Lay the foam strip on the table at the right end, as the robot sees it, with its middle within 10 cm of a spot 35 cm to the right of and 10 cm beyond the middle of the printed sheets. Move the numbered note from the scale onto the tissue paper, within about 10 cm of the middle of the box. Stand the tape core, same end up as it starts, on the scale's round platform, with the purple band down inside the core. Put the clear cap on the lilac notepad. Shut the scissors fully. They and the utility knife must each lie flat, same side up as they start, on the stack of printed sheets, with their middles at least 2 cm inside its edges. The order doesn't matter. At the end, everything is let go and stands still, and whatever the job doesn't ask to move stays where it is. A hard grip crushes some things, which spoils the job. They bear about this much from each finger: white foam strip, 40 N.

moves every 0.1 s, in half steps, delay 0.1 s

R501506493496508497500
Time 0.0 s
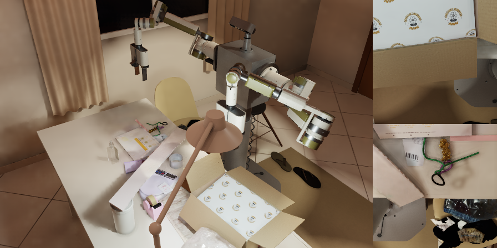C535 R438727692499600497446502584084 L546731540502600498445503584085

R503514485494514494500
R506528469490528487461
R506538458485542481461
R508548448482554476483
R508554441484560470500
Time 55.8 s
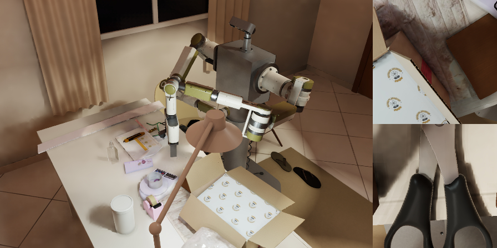C535 R539830625500600499455500589063 L485747549500600500485500599084

hold
R500502500
R500504500
hold
hold
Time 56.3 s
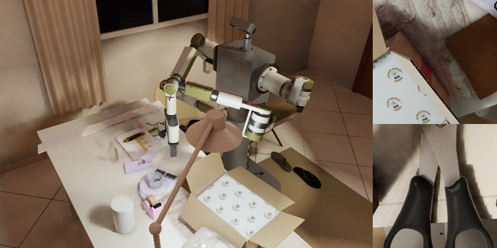C535 R539830625500600499454500589064 L485747549500600500485500599084

hold
R500498500
R498496501
hold
R500500500500500500464
R500500500500500500464
R501500502500500500485
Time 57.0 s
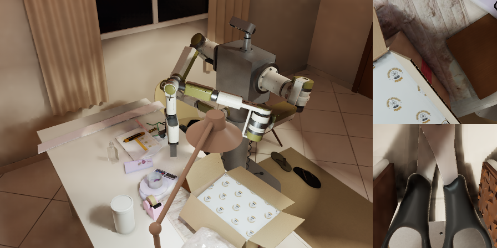C535 R539830625500600499454500589042 L485747549500600500485500599084

R500500500500500500487
R500500500500500500487
R500498500500500500487
R500490500
R500480500
R500458500
R500442500
R489434501
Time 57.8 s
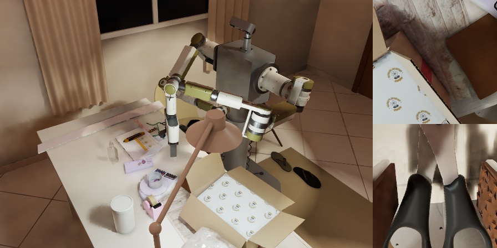C535 R539823626500600500455500589042 L485747549500600500485500599084

R480430504
R452446513498496501490
R428464522
R407484534501496502490
R388498542501494502490
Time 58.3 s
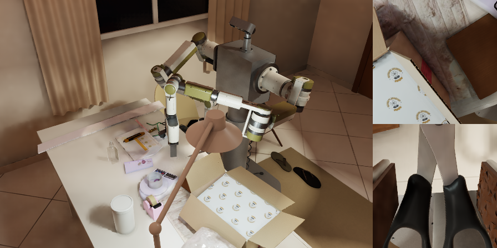C535 R526811631500600500452500587042 L485747549500600500485500599084

R386502545500496500490
R386502545500496500490
R385502543501496502490
R383502544501496502490
R386502545500496500490
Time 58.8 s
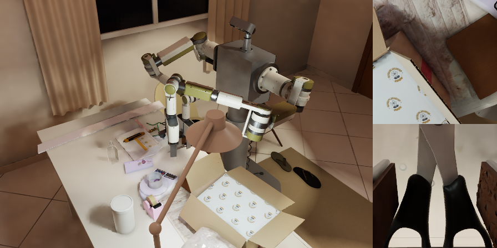C535 R496811642500600500446500584042 L485747549500600500485500599084

R385502548500496500490
R385502548501496502490
R386502545501496502490
R386502545500496500490
R387502547500496500490
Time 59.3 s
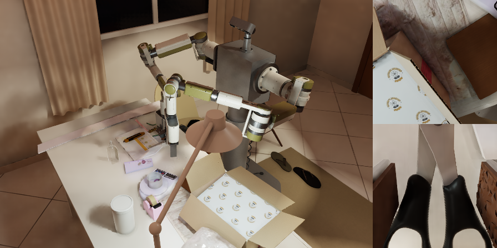C535 R466812654500600500441500581041 L485747549500600500485500599084

R392504544
R398508543500498500490
R422522532
R443534525500498500490
R470542512
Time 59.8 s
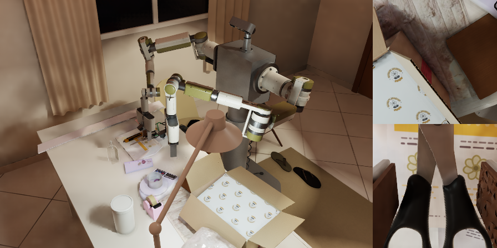C535 R442816663500600499438501578041 L485747549500600500485500599084

R490550506
R499544503
R504534503
R503522501
R502512499
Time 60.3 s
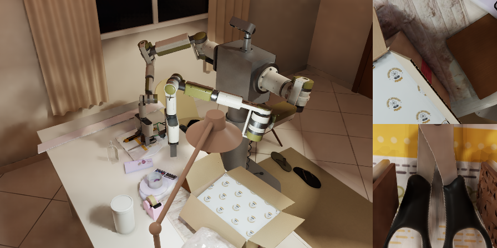C535 R440826664500600499439500579041 L485747549500600500485500599084

R502506499
hold
R500500500500500500522
R500500500500500500522
R500500500500500500508
